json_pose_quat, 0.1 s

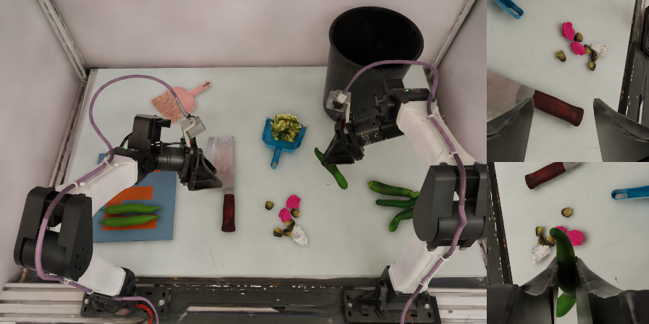R 305 -165 181, 0 85 -52, 90 -23 -37, 14. L 278 100 138, 14 -92 -37, -82 -31 47, 59. Camera -174 6 968, 51 3 -86, 2 -100 -2
{"right": {"position": [0.305, -0.165, 0.181], "rotation": [0.415, -0.739, -0.461, -0.261], "gripper": 0.014}, "left": {"position": [0.278, 0.100, 0.138], "rotation": [0.465, 0.747, -0.356, 0.315], "gripper": 0.059}}

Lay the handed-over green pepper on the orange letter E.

{"right": {"position": [0.315, -0.131, 0.187], "rotation": [0.482, -0.721, -0.398, -0.298], "gripper": 0.000}, "left": {"position": [0.294, 0.058, 0.159], "rotation": [0.529, 0.698, -0.311, 0.370], "gripper": 0.060}}
